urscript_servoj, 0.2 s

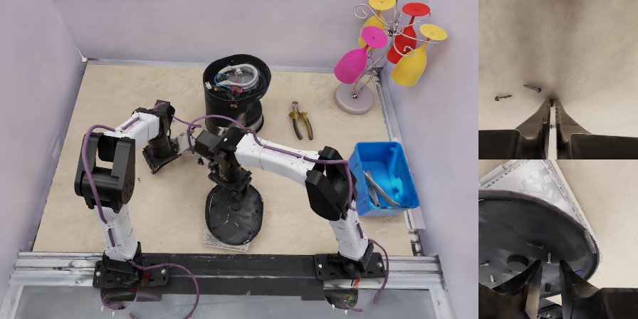R joints 56 122 100 -69 1 6, 207 4 60, 0 -2 -100, 76 -65 1, 19. L joints -11 111 72 -52 1 48, 315 266 13, -1 1 -100, -87 -49 1, 3. Camera -146 61 956, 46 -6 -88, -4 -100 5
servoj([0.9704, 2.1341, 1.7441, -1.1956, 0.0179, 0.1108]) # right
rq_move(200) # right
servoj([-0.1988, 1.9382, 1.2519, -0.9066, 0.0106, 0.8424]) # left
rq_move(245) # left

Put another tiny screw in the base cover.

servoj([0.9360, 2.0728, 1.7517, -1.2614, 0.0162, 0.0209]) # right
rq_move(199) # right
servoj([-0.2001, 1.9342, 1.2964, -0.9531, 0.0109, 0.8411]) # left
rq_move(255) # left
